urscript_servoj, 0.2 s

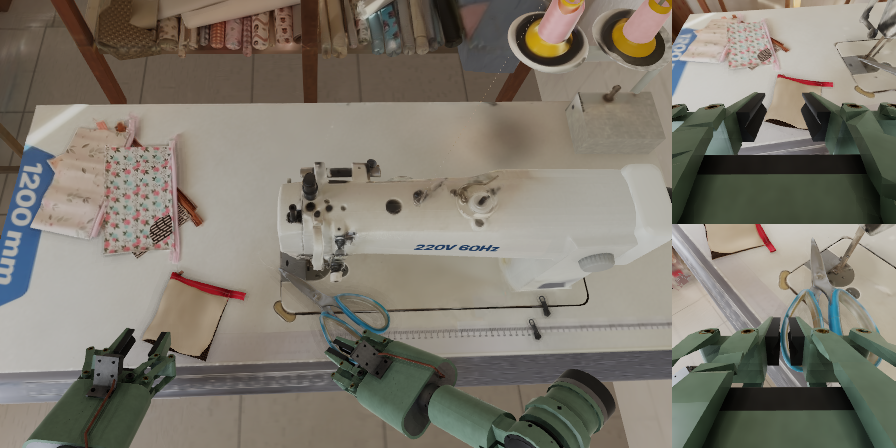R joints 158 -95 -80 -81 21 110 -20, 702 -53 47, 43 48 -76, 74 -67 0, 8. L joints 22 78 -53 -105 -24 108 -54, 727 220 91, 73 -13 -67, -16 -99 0, 38. Torso joints 321. Camera 586 -10 793, 40 -6 -92, -7 -100 4
servoj([2.7613, -1.6600, -1.3974, -1.4115, 0.3708, 1.9112, -0.3436]) # right
rq_move(228) # right
servoj([0.3919, 1.3593, -0.9194, -1.8400, -0.4195, 1.8929, -0.9487]) # left
rq_move(126) # left
set_torso([0.321])

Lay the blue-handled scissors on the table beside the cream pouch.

servoj([2.7672, -1.6713, -1.4064, -1.3993, 0.3613, 1.8958, -0.3386]) # right
rq_move(255) # right
servoj([0.3968, 1.3572, -0.9220, -1.8385, -0.4221, 1.8868, -0.9455]) # left
rq_move(119) # left
